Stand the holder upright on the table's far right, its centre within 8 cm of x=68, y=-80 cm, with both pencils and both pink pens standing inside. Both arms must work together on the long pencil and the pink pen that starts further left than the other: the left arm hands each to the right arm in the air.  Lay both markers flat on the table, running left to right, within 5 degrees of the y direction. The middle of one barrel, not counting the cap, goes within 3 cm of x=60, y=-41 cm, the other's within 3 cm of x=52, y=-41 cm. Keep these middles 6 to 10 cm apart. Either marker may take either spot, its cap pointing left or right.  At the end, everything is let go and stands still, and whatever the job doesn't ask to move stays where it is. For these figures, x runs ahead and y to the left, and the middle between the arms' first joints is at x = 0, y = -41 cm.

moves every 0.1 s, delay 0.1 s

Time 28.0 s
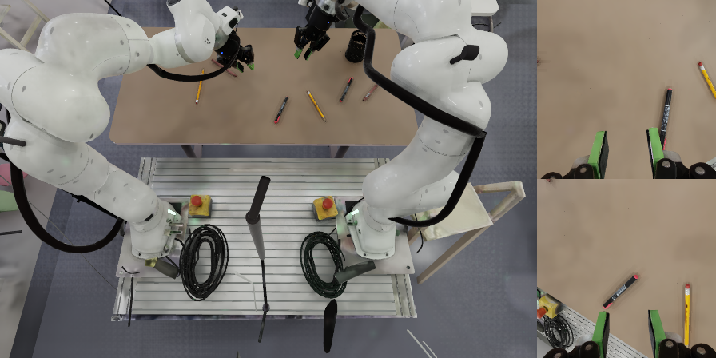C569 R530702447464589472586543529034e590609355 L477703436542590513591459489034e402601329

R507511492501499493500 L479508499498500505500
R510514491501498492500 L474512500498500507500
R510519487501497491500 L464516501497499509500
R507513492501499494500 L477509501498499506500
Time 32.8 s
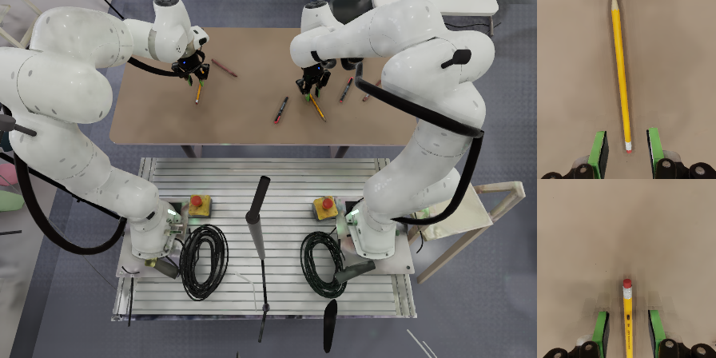C569 R545735430511597476591500542034e584609354 L429725437500600500600500495034e399603335

R499505500
R500505500
R500504501
R500504501
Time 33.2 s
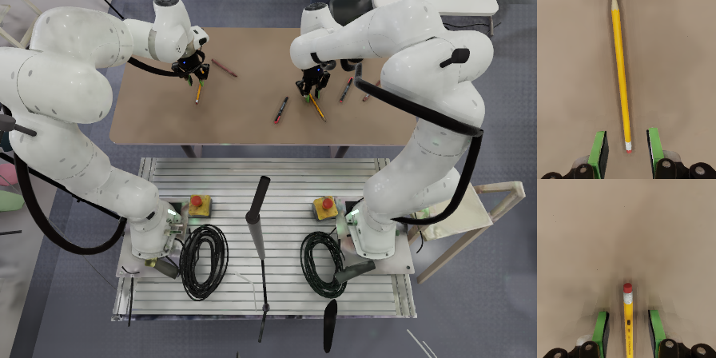C569 R545737430511597476591500542034e584610355 L429725437500600500600500495034e399603335

R499505501
R499506501
R499507501
R500500500
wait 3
L499502500
L499504500
L499507500
L500508501499501501500
L500508501
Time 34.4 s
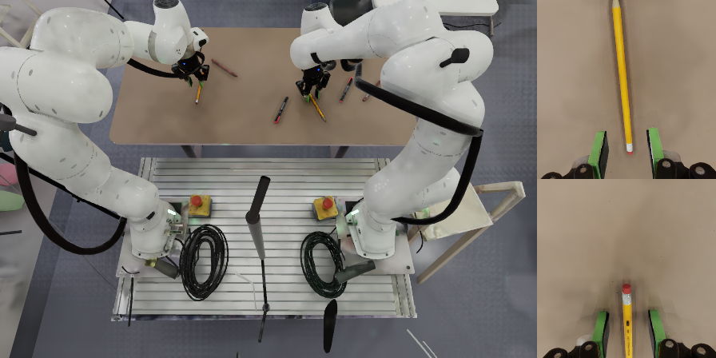C569 R545737430511597476591500542034e584610355 L428727436500600500600500495034e399603336

L500507502
L499506502
L499506501
L499507501
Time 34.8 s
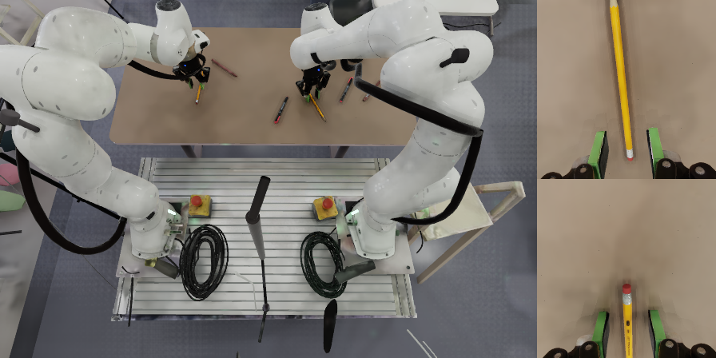C569 R545737430511597476591500542034e584610355 L429729437500600500600500494034e400603338

L499508501500501500500
L499508502
L499508502
L500507501
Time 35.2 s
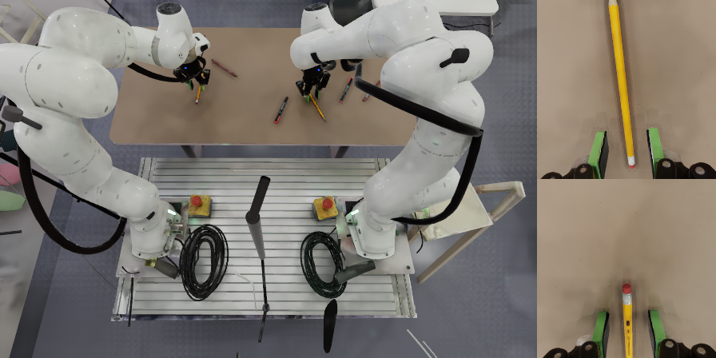C569 R545737430511597476591500542034e584610355 L428731437500600500600500494034e401604339

L500507501
L500507501
L500507501
L500506501
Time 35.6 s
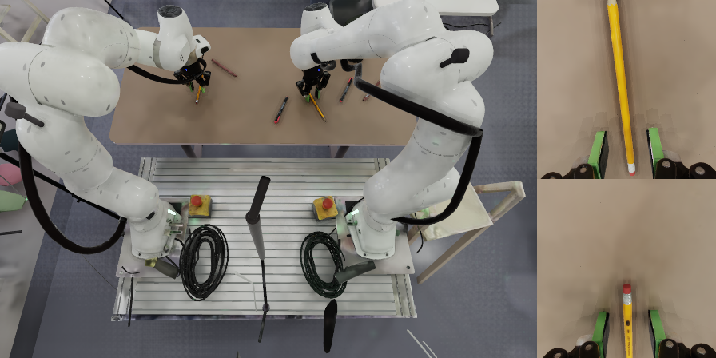C569 R545737430511597476591500542034e584610355 L428734437500600500600500494034e401604340

L500505501
L500504501
L500505501
L500505501
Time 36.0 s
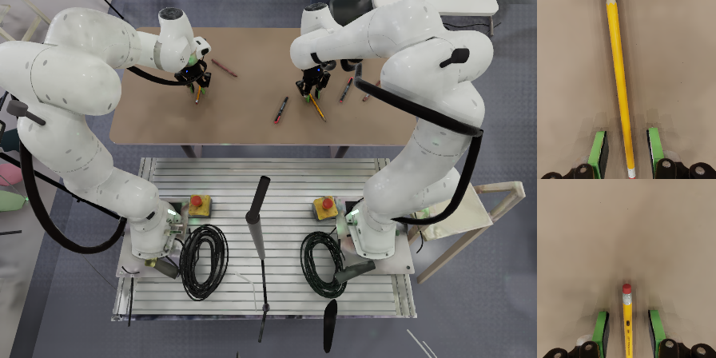C569 R545737430511597476591500542034e584610355 L428735437500600500600500494034e401605341

L500505501
L500504501
L500505501
L500505501
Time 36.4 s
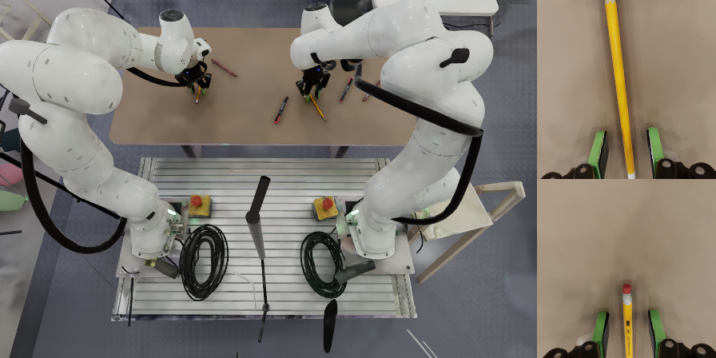C569 R545737430511597476591500542034e584610355 L428737437500600500600500494034e402605342

L500505501
L500505501
L500506501
L500508501
L500500500
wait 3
R500500500500500500466 L500500500500500500466
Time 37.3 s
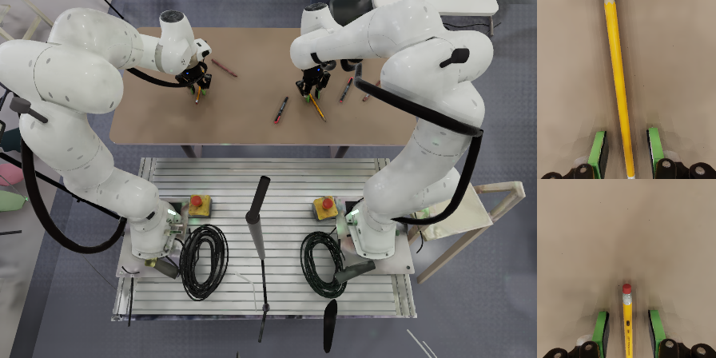C569 R545737430511597476591500542034e584610355 L428737437500600500600500493034e402605342

R500500500500500500466 L500500500500500500466
R500500500500500500469 L500500500500500500469
R499500499500500500477 L499500500500500500478
R499500499500500500486 L500501500500500500488
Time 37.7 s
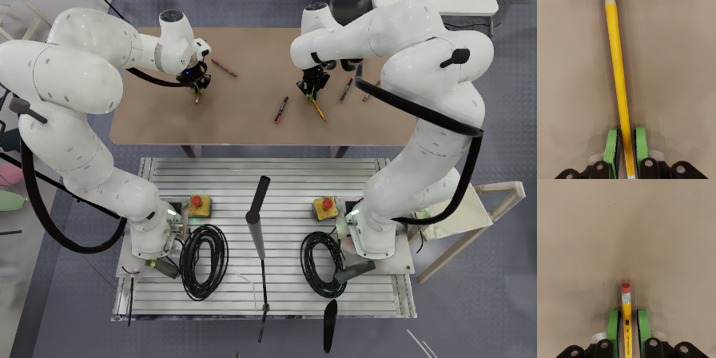C569 R545736430510597477591500542010e584609354 L428737437500600500600500494009e402605342

R500500500500500500494 L500500500500500500494
R500494501500500500494 L501494500500500500494
R501487501500500500494 L502488500500500500494
R505474508504499502494 L511479499501500497494
R509463514507498504494 L519474498501500495494
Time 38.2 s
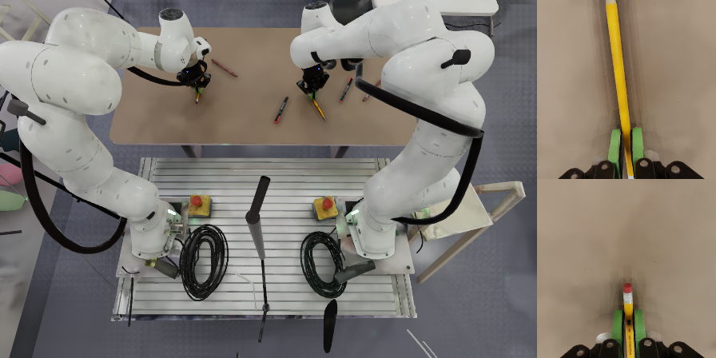C569 R545734431510597478591500542006e585609353 L429734437501600500600499494006e401604341

R515464518509498506494 L528478497502500493494
R515472519509497507494 L530484497502500492494
R513479519509497506494 L528489498502501493494
R513477519510497506494 L528489498502501493494
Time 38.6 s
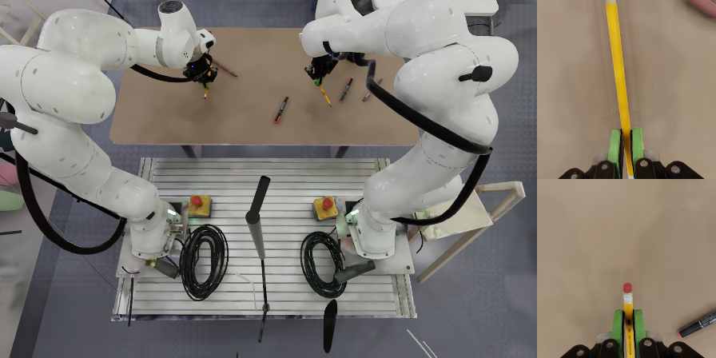C569 R550721439502599490589503546006e589604344 L440727436510599503599490493006e401603336

R514474521511497507494 L531487498503500492494
R515475520510497507494 L531488498503500492494
R515477520510497507494 L529489497502500492494
R512476521510497507494 L531488498502500491494
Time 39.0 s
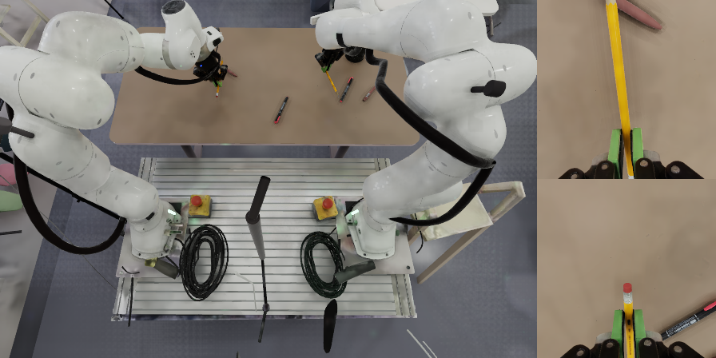C569 R555712448492600505587505550006e592602338 L452722435520598506598480492006e401602334

R513475519510497507494 L531487498503501492494
R514475519510497507494 L530488498503501492494
R514475521511497507494 L530488498502500492494
R514477520510497506494 L530488498502500492494
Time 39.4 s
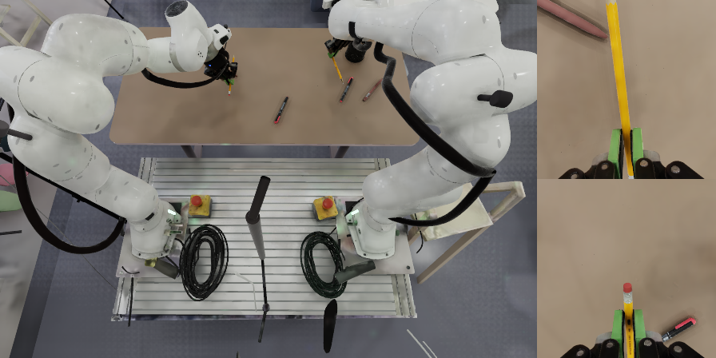C569 R560702457481596519584506554006e593600334 L465718434531595509595470491006e402602333

R513476519510497507494 L531488498503500492494
R512474521511496508494 L532488498503500491494
R513474520510496507494 L530489499503501492494
R513475521510497507494 L531488499503501492494
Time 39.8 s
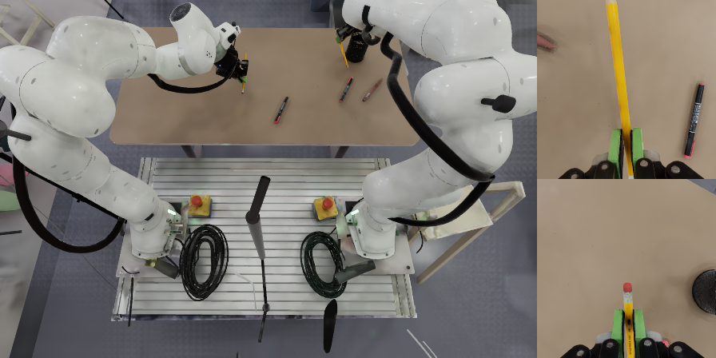C569 R566693466470590532581506558006e595600332 L478713433542590512591459489006e404602332

R511475523511496508494 L533488500502500491494
R512479521510496507494 L530489499502500492494
R512484521510496507494 L530489499503500492494
R511485523511496507494 L533487499503500492494
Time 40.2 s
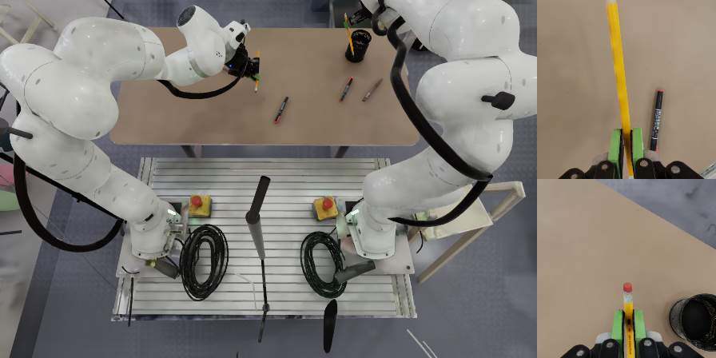C569 R571684475459580544577505563006e596600334 L491709433552584515585449487006e406603333

R512487522511497507494 L531489498502501492494
R512490522510497507494 L530489501502501493494
R510492522511496508494 L529487502503500492494
R511493522511496508494 L531487500503500493494
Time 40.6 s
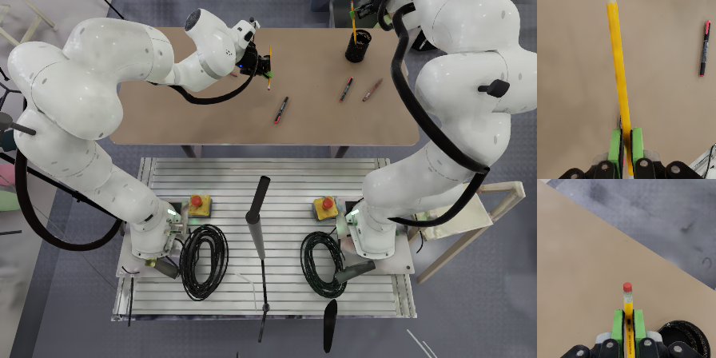C569 R576681484449567554575503567006e597601338 L504704432561577517579441485006e408603334

R507495512506497504494 L517494499502500496494
R503493509505498503494 L510493503501500498494
R502491510506498503494 L511490504501500498494
R506493512506498504494 L516488502500500497494
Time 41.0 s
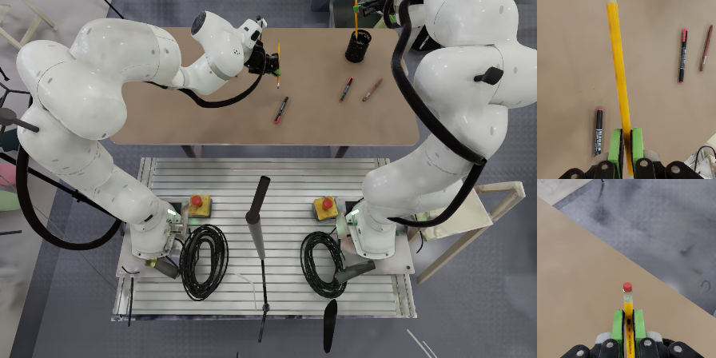C569 R579680488445560557573502568006e598603342 L509701432564574519577438484006e410604334

R505496511504497504494 L513493501
R502494509504498503494 L509494502501500498494
R501494506504498502494 L507494502
R502495505503498501494 L506494502
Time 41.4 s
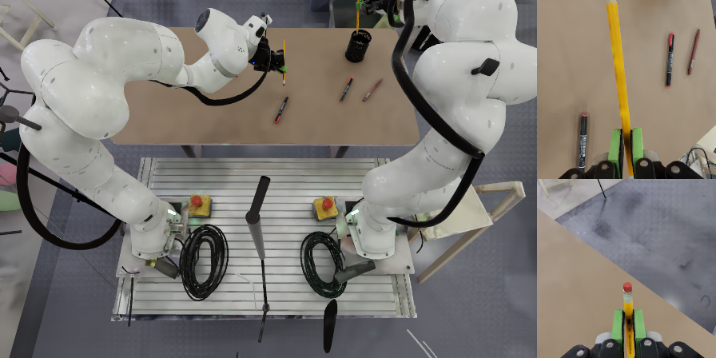C569 R581680492441555560572501570006e599604345 L514699433566573519575436483006e411604335

R502494506503498502494 L506494503
R502494507503499502494 L506493503
R501495506503499502494 L507494502
R500495503 L504496501
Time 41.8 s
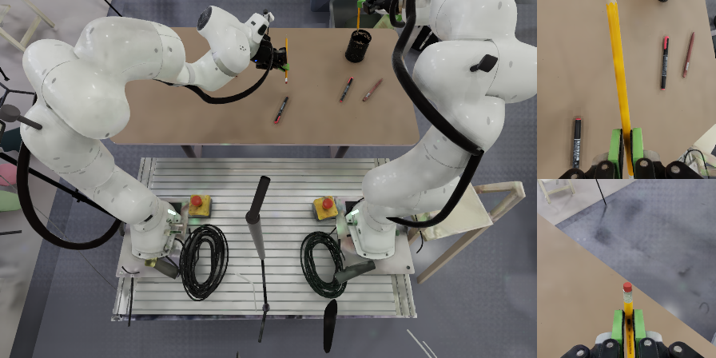C569 R582680494440551561571500570006e600605347 L516696433566572519575436483006e411604335

R499494502 L502498501
R499494501
R499495501
R499495500
R499495500
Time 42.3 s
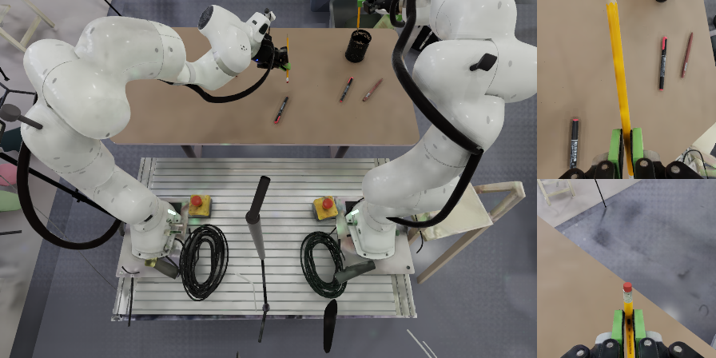C569 R583680495439551561571500570006e600605347 L517696433566572519575436483006e412604336

R500496500
hold
hold
hold
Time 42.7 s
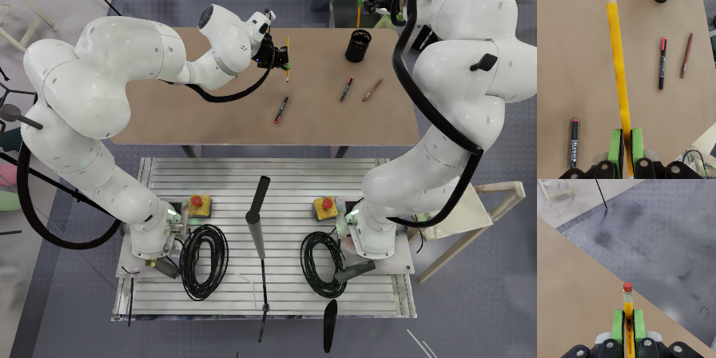C569 R582679495439550561571500571006e600605347 L517696433566572519575436483006e412604336

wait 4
R501507499
R502514498
R505527495
R506533495
R506530495
